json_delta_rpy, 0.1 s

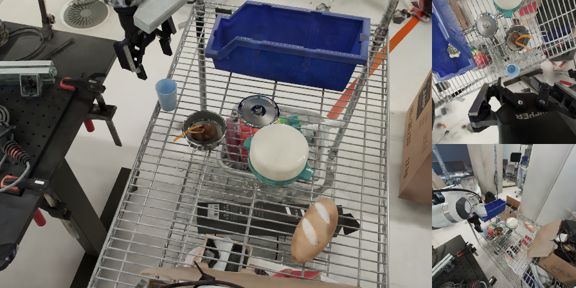R 481 194 117, 21 -7 -97, -32 -95 0, 78. Camera 796 -420 823, -16 53 -83, 96 28 0

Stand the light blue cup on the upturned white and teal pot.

{"arm": {"position": {"x": 3.2, "y": -0.4, "z": -9.9}}}
